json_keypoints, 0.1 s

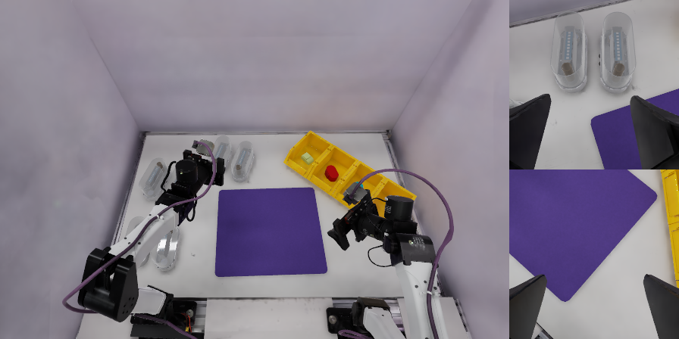R 241 -228 225, 57 58 -59, 71 -70 0, 94. L 437 182 210, 91 -24 -33, -26 -97 0, 78. Camera -83 6 989, 55 3 -84, 4 -100 -1
{"right": {"points": [172.9, -297.1, 295.8, 200.4, -187.7, 225.5, 281.6, -268.0, 225.0]}, "left": {"points": [327.0, 211.7, 249.6, 423.9, 134.9, 210.3, 449.2, 230.1, 210.1]}}

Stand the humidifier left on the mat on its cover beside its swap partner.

{"done": true}
